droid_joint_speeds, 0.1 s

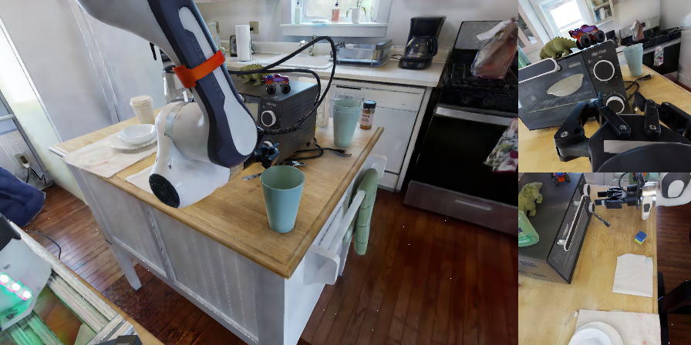R joints -47 24 11 -143 140 112 24, 555 -228 110, 99 1 -15, -4 -95 -31, 66. Camera 12 -551 413, 71 46 -54, 52 -85 -4

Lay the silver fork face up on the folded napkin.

[-0.05, -0.21, -0.29, 0.27, -1.38, -0.09, -0.87, 0.25]
